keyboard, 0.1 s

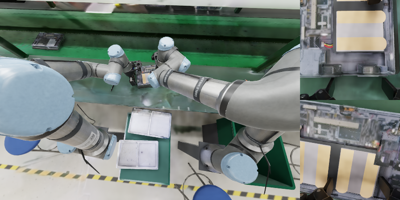R 51 714 412, -6 100 -5, 95 7 29, 88. L -135 724 407, 17 99 3, 13 1 -99, 88. Camera 742, -2 95 31, 100 3 0

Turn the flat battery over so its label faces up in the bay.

R> a2 L> d1
